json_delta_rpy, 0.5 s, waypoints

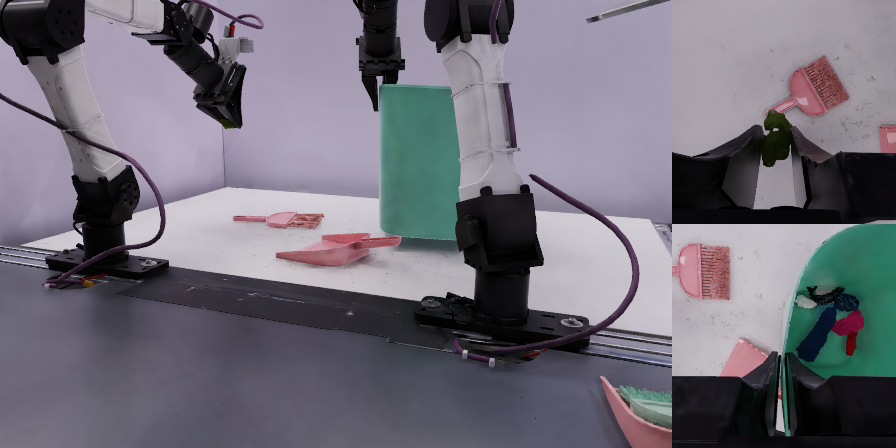R 354 -33 259, 58 18 -80, 31 -95 2, 3. L 345 275 220, 78 -20 -59, -24 -97 1, 26. Camera -676 -364 280, 90 37 -23, 38 -93 0

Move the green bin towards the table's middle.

{"right": {"position": {"x": 5.4, "y": 1.7, "z": -27.4}, "rotation": {"roll": -1.7, "pitch": -2.2, "yaw": -0.6}, "grip": 0.00}, "left": {"position": {"x": 0.3, "y": 0.0, "z": 0.4}, "rotation": {"roll": 0.0, "pitch": 0.1, "yaw": -0.1}, "grip": 0.00}}
